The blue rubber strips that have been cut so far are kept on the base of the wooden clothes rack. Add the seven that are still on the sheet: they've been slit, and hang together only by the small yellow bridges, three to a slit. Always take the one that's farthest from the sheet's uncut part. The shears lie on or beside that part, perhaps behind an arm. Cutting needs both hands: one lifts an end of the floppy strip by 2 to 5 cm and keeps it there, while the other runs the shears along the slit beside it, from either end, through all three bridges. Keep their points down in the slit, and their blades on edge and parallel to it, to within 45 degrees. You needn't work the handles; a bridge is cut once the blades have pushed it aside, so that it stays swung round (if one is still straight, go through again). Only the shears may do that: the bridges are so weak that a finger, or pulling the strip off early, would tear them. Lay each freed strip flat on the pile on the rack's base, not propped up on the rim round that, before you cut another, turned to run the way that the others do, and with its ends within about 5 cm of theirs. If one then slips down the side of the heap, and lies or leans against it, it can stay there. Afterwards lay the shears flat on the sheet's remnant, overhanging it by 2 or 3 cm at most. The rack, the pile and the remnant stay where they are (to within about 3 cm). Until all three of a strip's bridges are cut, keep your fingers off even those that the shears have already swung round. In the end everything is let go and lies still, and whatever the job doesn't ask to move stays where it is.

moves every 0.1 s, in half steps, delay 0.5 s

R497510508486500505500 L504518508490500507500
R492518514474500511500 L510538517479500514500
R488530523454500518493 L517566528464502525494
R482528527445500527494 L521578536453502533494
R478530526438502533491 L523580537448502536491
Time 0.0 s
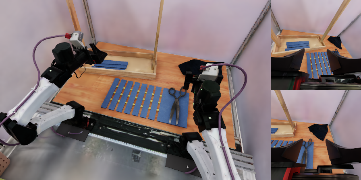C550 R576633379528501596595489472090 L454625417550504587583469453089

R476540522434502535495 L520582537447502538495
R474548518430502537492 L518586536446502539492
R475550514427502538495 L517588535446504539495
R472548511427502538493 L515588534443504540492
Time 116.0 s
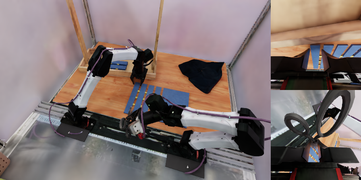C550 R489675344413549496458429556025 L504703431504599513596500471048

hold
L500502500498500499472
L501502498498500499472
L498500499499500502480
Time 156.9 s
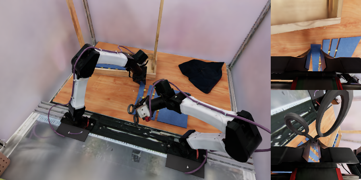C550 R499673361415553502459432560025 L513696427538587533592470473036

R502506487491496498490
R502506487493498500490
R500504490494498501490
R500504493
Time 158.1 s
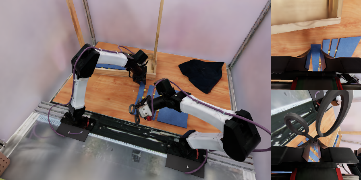C550 R500673361415552498458432560025 L513696427538587533592470473036

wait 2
R498498506
R499496514
R499496514
R499492512
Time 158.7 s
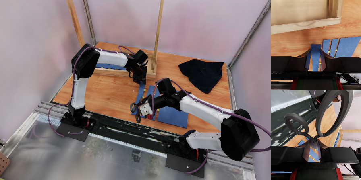C550 R502674363415552500459433562025 L513696427538587533592470473036

R498488506
R496490502
R496486509
R492484517
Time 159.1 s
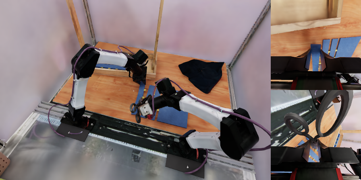C550 R502675363415552499458434562025 L513696427538587533592470473036

R492484517
R496490512
R498494506
R499494504
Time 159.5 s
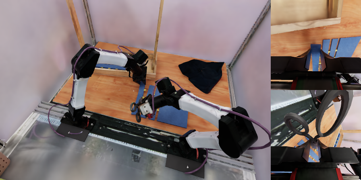C550 R502675364415553499458434562025 L513696427538587533592470473036

R498494509
R498494516
R497494520
R498494523
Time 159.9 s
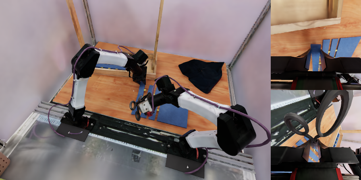C550 R501673365415552498458434562025 L513696427538587533592470473036

R499494524
R501492526507500500490
R499490522507500500490
R498490516507500500490
R496490512509498502490
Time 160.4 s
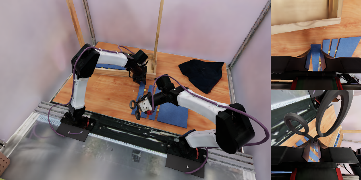C550 R501673366415552497458435563025 L513696427538586533592470473036

R496490512509498502490
R501488518509498502490
R505486524509498502490
R505484526509500502490
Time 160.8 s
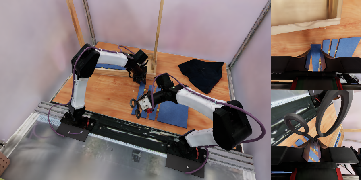C550 R501674368415553497458436564025 L513696427538586533592470473036

R506486525510498503490
R504488521509498502490
R507490518504496501490
R504496508
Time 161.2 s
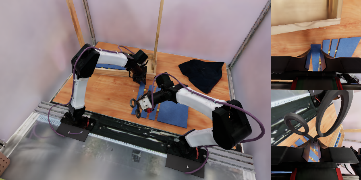C550 R502674369415553497457436564025 L513696427538586533592470473036

R502502497
R501506488494498501490
R500508483493498500490
R501508486493498500490
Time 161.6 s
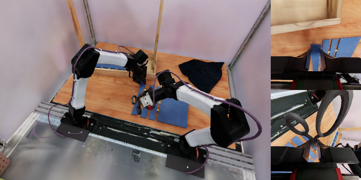C550 R503672373415553500458433561025 L513696427538586533591470473036

R501508486493498500490
R502508487493498500490
R501506488494498501490
R502506491
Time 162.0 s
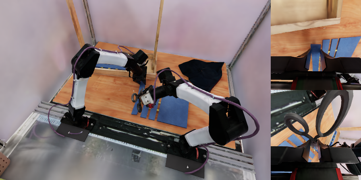C550 R503671376415553501458431559025 L513696427538586533591470473036

R500506493
R501506496
R501506496
R502506497
R505506506
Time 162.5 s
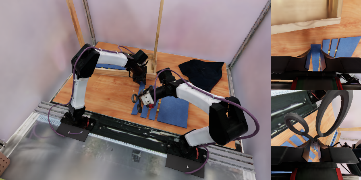C550 R503671375415552499458432560025 L513696427538587533591470473036

R509508514
R508508513
R504506511
R501500506
R499494504
R499492512
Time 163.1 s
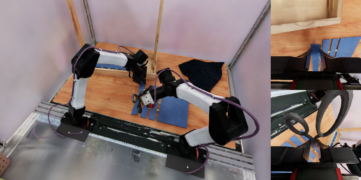C550 R503671374415552499458432560025 L513696426538587533592470473036

R500490517
R498488519
R498486519
R498484513
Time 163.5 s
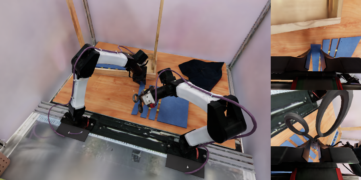C550 R505672376415552499458433561025 L513696426538587533592470473036

R496484509
R496486509
R496486509
R495482516
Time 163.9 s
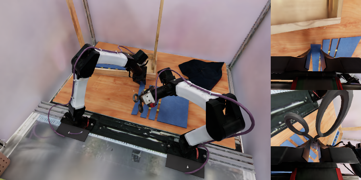C550 R505673376415553498457434562025 L513696426538587533592470473035

R496484519
R496490515
R498496509
R499496504
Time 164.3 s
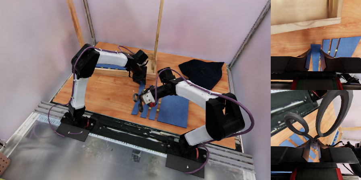C550 R505672377415553498457434561025 L513696426538587533592470473035

R499496504
R499496504
R499496504
R500496510
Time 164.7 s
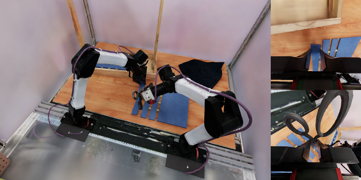C550 R504671379415552498458434562025 L513696427538587533592470473035

R499494514
R499494514
R499494514
R500494517
R499492522
R501492526506500499490
R501492528507500500490
R502494524510500500490
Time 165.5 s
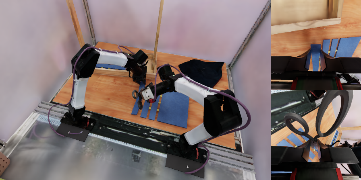C550 R504670379415553497458435563025 L513696427538587533592470473035

R500494517510500500490
R499496512509498502490
R497496510509498502490
R501496516509498502490
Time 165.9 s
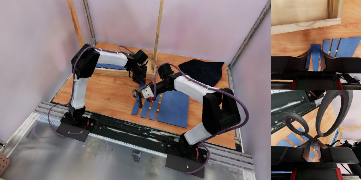C550 R504670381415553496458436564025 L513696427537587534592471473035

R502494521509500502490
R510480513507500500490
R518464499506498502490
R532470481
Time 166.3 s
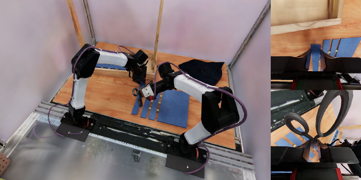C550 R504670382415553497458436564025 L512696427537587534592471473035

R539482467
R543490462 L496502502
R539494461 L496502502
R528506456 L496502502
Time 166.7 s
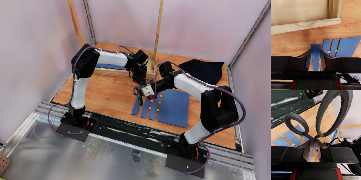C550 R505669384415553499458434563025 L513696427538586533592470473035

R521516451488498499490
R518522449486500499490
R519522447486502499490
R519524447484502501490
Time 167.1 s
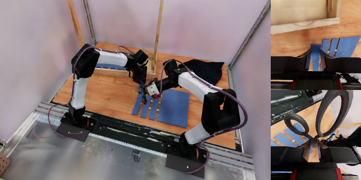C550 R511665384415552501459431559025 L513696426539586533591469473035

R520526450483502500490
R516528455483502500490
R511528456484500501490
R507526458484498501490
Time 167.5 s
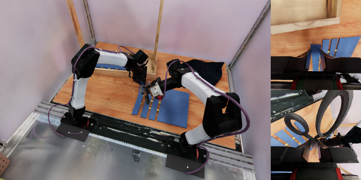C550 R514664383415553503458429557025 L513696426539586533591469473035

R503524460486498502490
R503522462487498500490
R502522464487498500490
R502522464487498500490
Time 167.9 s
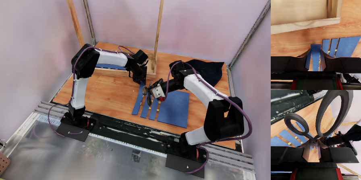C550 R516664382415553505460430558025 L513696426538586532591469473035

R501520468487498500490
R500514477490498500490
R500506487494498501490
R499502494
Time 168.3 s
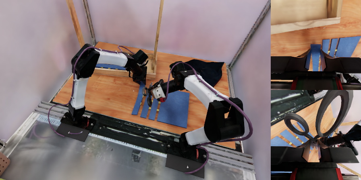C550 R516664381415553505460430559025 L513696426538586532591470473035

R498500499
hold
hold
hold
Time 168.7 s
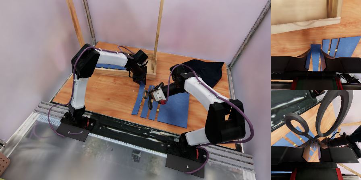C550 R517667377415553502459433562025 L513696426538587532591470473035

L484476501501506506490
L468450499503514512490
R505480514494506501490 L445410504506526525490
R508460523486514502490 L429366515513536532490
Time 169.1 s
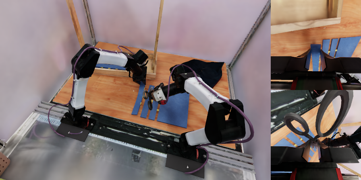C550 R517667376415553501459433563025 L513696426538587533592470473035

R513428540478524503490 L421332536523544537490
R516400559469534505490 L408324544529550541490
R520390567461542506490 L396336542531552548490
R521394563452544507490 L385350537531554555490
R522422554444546508490 L382356534530556560490
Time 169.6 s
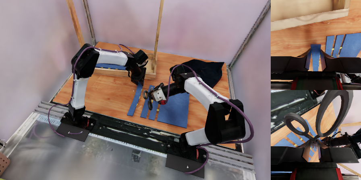C550 R517667376415553501459434563025 L508695425531591528592479467035

R523442550441546509490 L383354537530556560490
R524464548440548510490 L383358540529556561490
R525472551442548511490 L381368543528554563490
R524472555444548511490 L378400544519552569490
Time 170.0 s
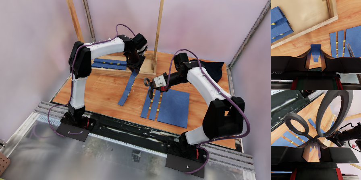C550 R519652385415551508469437572025 L499672433523591535584500446035

R523470560448548513490 L375430544512552574490
R523472562449548515490 L375462544501548578490
R526476562451548516490 L378480546495548581490
R525478564451548516490 L381484549494546578490
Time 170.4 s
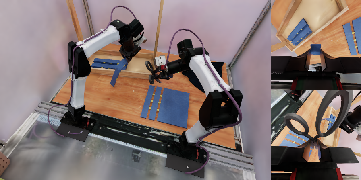C550 R522643393415550514487454588025 L486652439511589545564528429035

R525478566452548517490 L387482551495546576490
R524478568455548517490 L396514542493540567490
R526480569457548518490 L405542537493534557490
R526486569458548519490 L436568529496524532490
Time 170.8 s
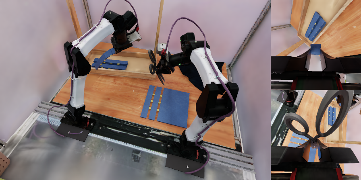C550 R526641401416550520507474596025 L470642445495587549534547419035

R529488571460548520490 L467578531502518511490
R528492573459548522490 L529564539504516488490
R528490576460548523490 L577552547500516473490
R527494578462548524490 L612542554496516462490
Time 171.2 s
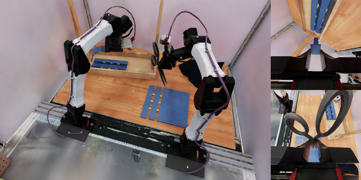C550 R530640409417549525527496596025 L455647451474586544500545411035

R528496576462548524490 L628556553485516459490
R530498577464548525490 L624568548478518456490
R530498580465548527490 L615572540472518454490
R532502581466548525490 L596572539469516452490
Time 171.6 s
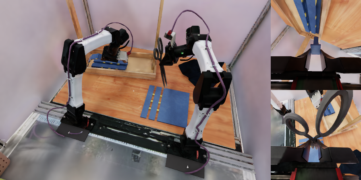C550 R534641416418548531544518588025 L449663453469587539487537408035

R532506581468548526490 L583572539466516452490
R534518582467548528490 L559568534467510458490
R535530583469548529490 L544562525469508467490
R538544583469548529490 L536554512472508474490
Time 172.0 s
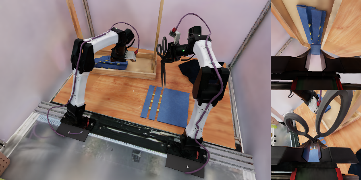C550 R537645424420547537556539573025 L465674461485593533487531406035

R537560580466548529490 L532548504473508480490
R528544563473538522490 L526526499480506483490
R517522548484528515490 L515508496487504488490
R509498534492520507490 L509492492493502490490
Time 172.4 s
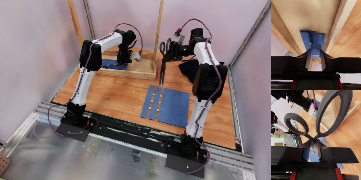C550 R541649433422545544562557554025 L475687467504598519487519403035

R509484529500516503490 L508490493494500491490
R510484527499514502490 L508490493494500491490
R509486524500514500490 L508492493494500491490
R509488522500512500490 L506490495496500492490
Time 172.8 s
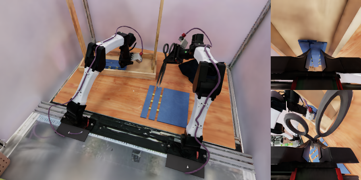C550 R546659440424543549562571534025 L478696469510599509485510402035

R508490519501512498490 L504490498496500495490
R508492516501510498490 L502490501
R507494510500506497490 L502492501
R505496506
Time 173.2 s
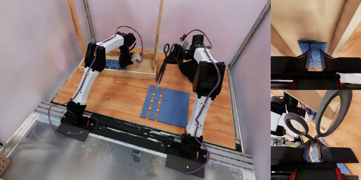C550 R546659441425542551561573531025 L479696469511599507485509402035

R503496502 L498510499
R500496500 L498508499
L498508499
L498508499
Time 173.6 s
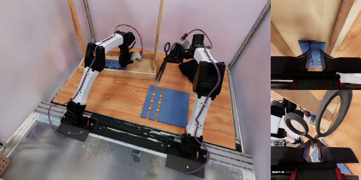C550 R547658443426541554562574528025 L480694468515599506485508401035

L498504499
hold
R506516509496506505490 L497502500502500501514
R513530520490512510490 L498502499502500501509
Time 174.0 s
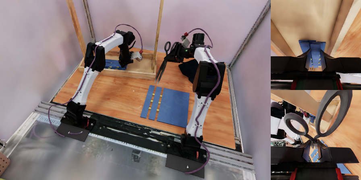C550 R547657444428542555563573528025 L480694468515599506485508401036

R510530520491512508490 L498476493502500501508
R506530515492508507490 L497450490
R504524508495506504490 L499410472502504501500
R503514502 L503372460504510501500
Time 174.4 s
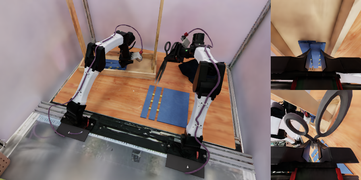C550 R547657444428542554563573527025 L480695468515599505485507401036

R503512502 L514392421506530505500
R502514501 L524414388510548507500
R503514500 L533438362511564508507
R501514498 L546450372518572503507
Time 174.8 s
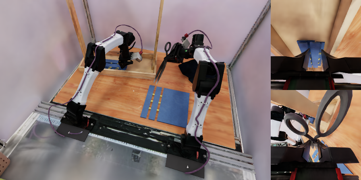C550 R548659446428542555562576522025 L479693467514599504485506401045

R500508497 L551464391523572500509
L546476397522572501500
L546480397520572503505
L546478397520572503500
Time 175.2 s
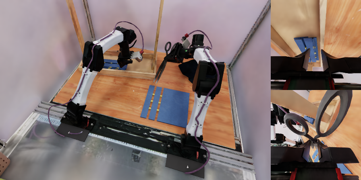C550 R548660447428541556561576522025 L479684455509600500473502404045

L546478392519572502500
L544478388519572502500
L541478388516570502500
L538480389516570502500
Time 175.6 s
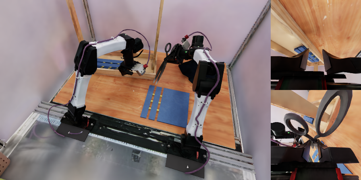C550 R548661446429542556561576521025 L486681433506600500439503421055

L538482389516570502500
L535486386515570504500
L536486385515568504500
L536484385514568505500
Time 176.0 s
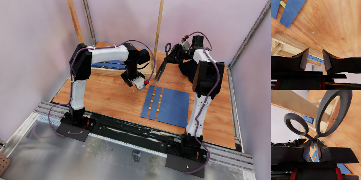C550 R548661446429542556561576521025 L493681414503600503414504449056

R501514498 L535494389514566505500
R501528498 L534502393512564507500
R500542500 L539532424509546504500
R500546503 L543562452509528504500
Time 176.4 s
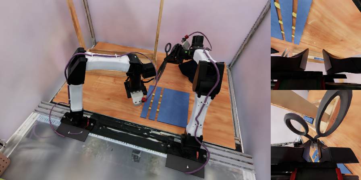C550 R548661446429542556561576521025 L499681394501600506401502483056

R501544506 L546580479506514502500
R501546508 L544582495506504499500
R501536508 L531554498505504496500
R501526508 L520526500504502495500
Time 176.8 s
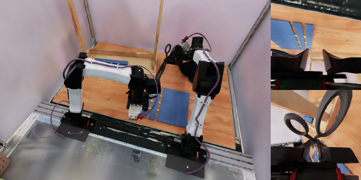C550 R548664446429542556561577520025 L506680375502600510402500518056

R503512510 L509508502504502495500
R501506508 L503502502
R501506508
R501506506 L497502500
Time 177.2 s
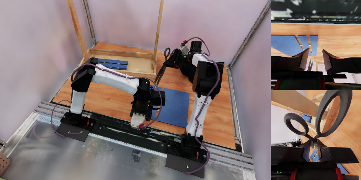C550 R548670445429542556561577520025 L511692370499599511403497526056

R501506506 L497502500
R500504503
hold
R499496502
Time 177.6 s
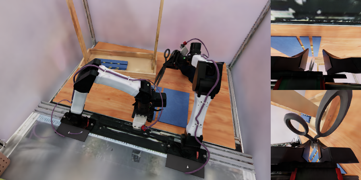C550 R548671445429542556561576520025 L513693370502599511403499526056

R499494502
R499494502
R500494500
R502500514 L498512499
